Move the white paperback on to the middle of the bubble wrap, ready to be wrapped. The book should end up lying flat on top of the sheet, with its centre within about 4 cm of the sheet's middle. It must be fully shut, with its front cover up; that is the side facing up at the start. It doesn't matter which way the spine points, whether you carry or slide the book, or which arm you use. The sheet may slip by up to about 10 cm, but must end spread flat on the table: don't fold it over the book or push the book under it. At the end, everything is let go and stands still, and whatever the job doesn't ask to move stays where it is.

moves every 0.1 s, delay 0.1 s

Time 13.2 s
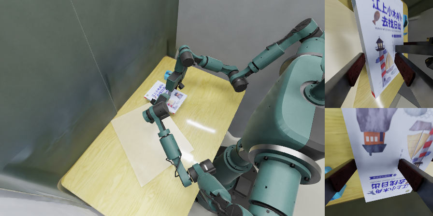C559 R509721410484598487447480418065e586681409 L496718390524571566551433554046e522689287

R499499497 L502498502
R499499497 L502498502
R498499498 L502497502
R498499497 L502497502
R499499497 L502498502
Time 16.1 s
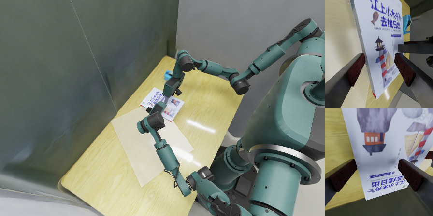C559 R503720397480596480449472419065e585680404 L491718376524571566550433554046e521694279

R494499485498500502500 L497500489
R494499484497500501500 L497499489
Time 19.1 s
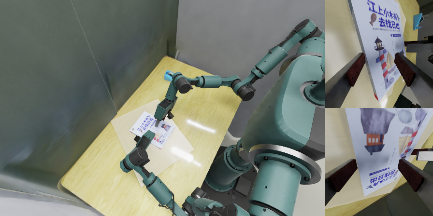C559 R490726363470588464455454424065e584676390 L478726341524571566550433555046e518701256

R497501494498500501500 L500501498
R498501494 L501501499
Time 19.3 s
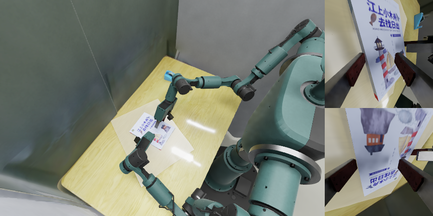C559 R490726362470588464454453424065e584676390 L478727340524571566550433555046e518701255

R498500494 L500501499
R498500495 L501500499
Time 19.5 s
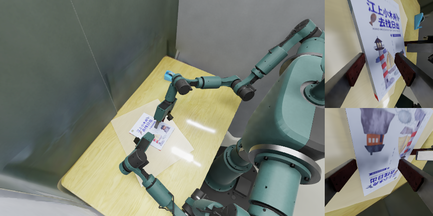C559 R489727361469588463455452424065e584676390 L477727339524571566550433554046e518701255

R498500495 L501500500
R498500495 L501500500
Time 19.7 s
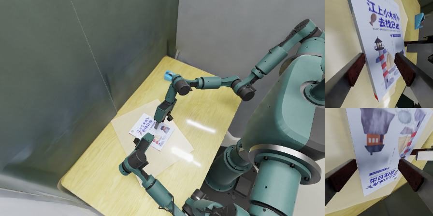C559 R489727360469588463455452425065e584676390 L477727339524571566550433554046e518701254

R498500496499500501500e500502504 L501500500
R498499496e501502504 L501500500
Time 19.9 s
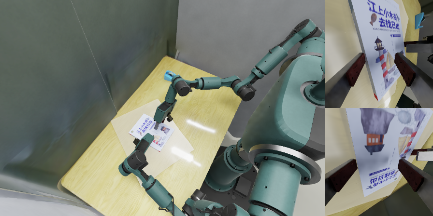C559 R489728360469588463455452425065e584676390 L477728338524571566550433554046e518701254

R499500496 L501499500
R499500496 L501499501
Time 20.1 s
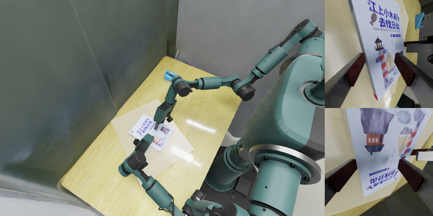C559 R489728359469588463455452425065e584676391 L476728338524571566550433554046e518701253

R498499496 L501500501
R498499496499500501500 L501500500
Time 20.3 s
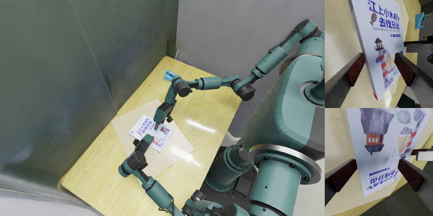C559 R489728359469588463455452425065e584676391 L476728338524571566550433554046e518701253

R498500496 L501499500
R498499496 L501499500
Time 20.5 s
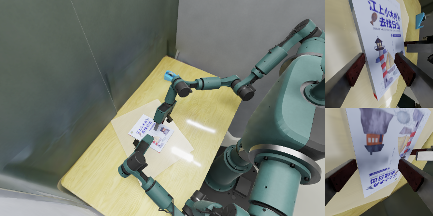C559 R489728359469587463455452425065e584676391 L476728337524571566550433554046e518701253

R499499495 L501500500
R498499496498500501500
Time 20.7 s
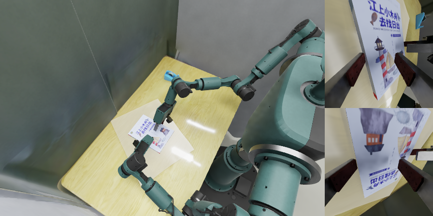C559 R488728358469587463455452425065e584676391 L476729337524571566550433554046e518701253

R498500496 L501500501
R499499496
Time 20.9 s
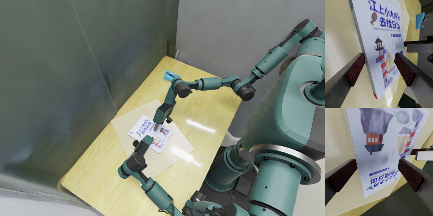C559 R488729358468587462456451425065e584676390 L476729336523571566551433554046e518701252

R499498497 L502498501
R499498498 L502498502
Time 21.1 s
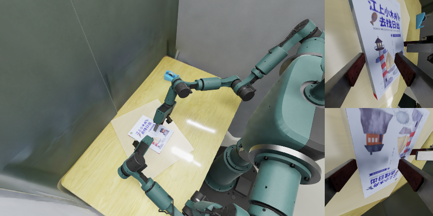C559 R488729358468587462456451425065e584676390 L476729336523571566551433554046e518702252

R499498498 L502499502
R499499497 L502499502
R499498497 L501498502
R499498498 L501498502
R499499498 L502498502
R499499497 L502499502
R499500497 L502501502
R499501498 L502501502
R499501498 L502500502
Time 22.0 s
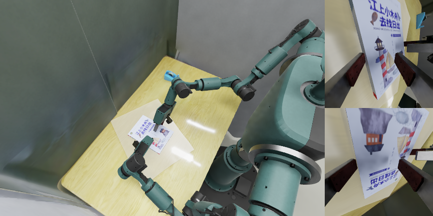C559 R488729358468587462456451425065e584676390 L476729336523571566551433554046e518702252

R499500497 L501500503
R499500497 L501501503
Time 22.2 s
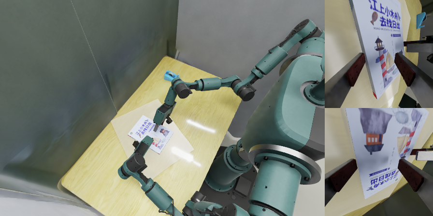C559 R488730358468587462456451425065e584676390 L476730336523571566551433554046e518702252

R499501498 L502500502
R500500500 L500500500
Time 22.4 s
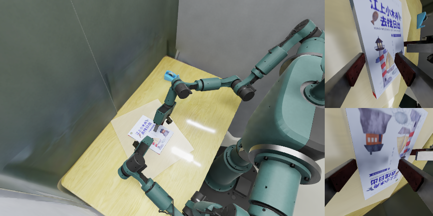C559 R488730358468587462456451425065e584676391 L476730336523571566551433554046e518702252

R500500500 L500500500500500500500
R500500499 L501499500
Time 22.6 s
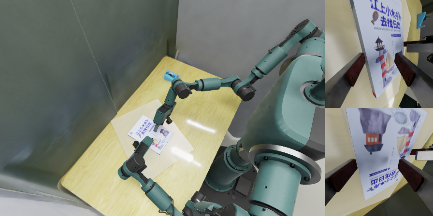C559 R488730358468586461456450425065e584677391 L476730336524571566551433554046e518702252

R500499500 L500499500
R500499501 L500499500
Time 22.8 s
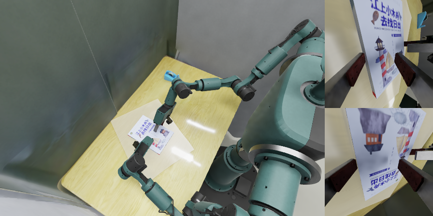C559 R488730358468586461456450426065e585677391 L476731336524571566551433554046e518702252

R501500501 L500499499
R501500501 L500499499
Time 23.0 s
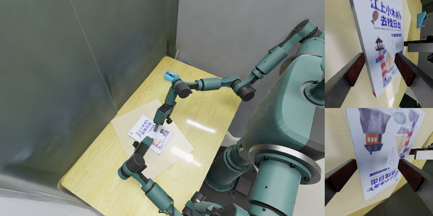C559 R488730358468586461456449426065e585677391 L476731336524571566551433554046e518702252

hold
hold
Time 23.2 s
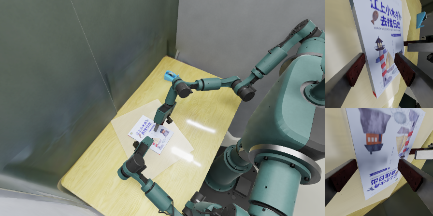C559 R488730358467586460456449426064e585678391 L476730336524571566550432554046e518702251

R501499501 L499500498
R502499503 L498500497
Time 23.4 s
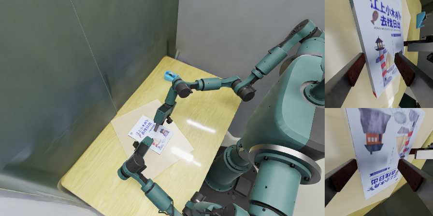C559 R488730358467586460456449426064e585678391 L476730336524571566550432554046e518702251

R504500505 L496500495
R505500506 L495499493
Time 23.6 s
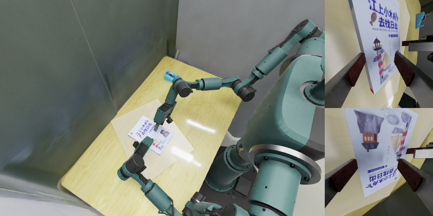C559 R489729358467585460456448427063e586678391 L476730336525570567550432553045e518702251

R505491508 L495491491
R506483510 L494483491
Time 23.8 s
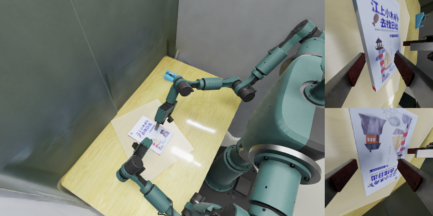C559 R490728359467585459456448427063e586679391 L475729334525570567550432553045e517701250

R505472507501500500523 L495472493500500500540
R504464505501500500523 L496463494500500500540
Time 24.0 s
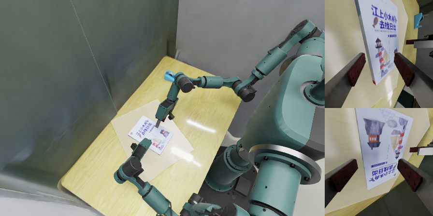C559 R491725361467585460456448427063e587680391 L474727332525570567550432553045e516701250

R502465504500500500510 L497463497500500501526
R500466502 L498467499500500501508
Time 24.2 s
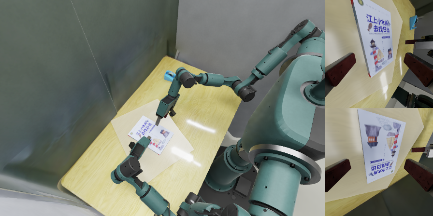C559 R492718362467586460456449426086e586679391 L473719331525570567550432553077e513700250

R500482500 L499482500
R499496500 L499496500
